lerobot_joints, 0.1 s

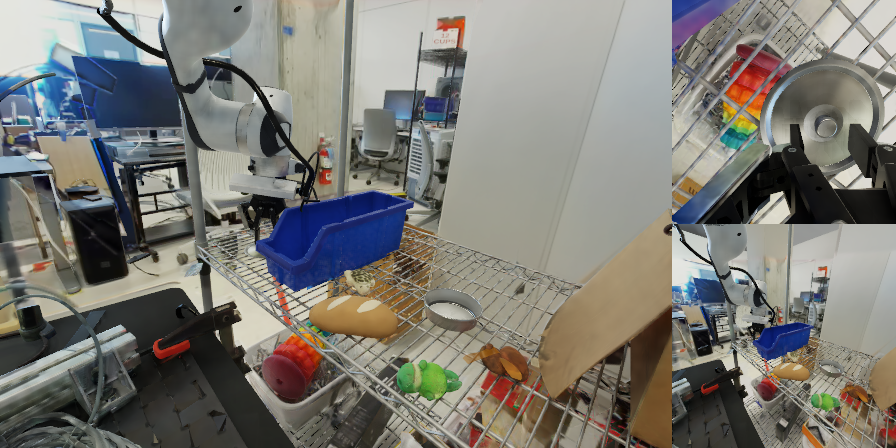R joints 27 58 13 -83 -10 140 -9, 546 445 25, -6 6 -100, -77 64 9, 40. Camera 226 -239 352, 58 74 -35, 80 -60 4
{"j1.pos": 27.2, "j2.pos": 57.8, "j3.pos": 12.7, "j4.pos": -83.4, "j5.pos": -9.6, "j6.pos": 140.0, "j7.pos": -8.7, "grip.pos": 45}

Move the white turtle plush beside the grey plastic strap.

{"j1.pos": 26.4, "j2.pos": 52.7, "j3.pos": 13.2, "j4.pos": -86.4, "j5.pos": -8.9, "j6.pos": 137.9, "j7.pos": -8.0, "grip.pos": 45}
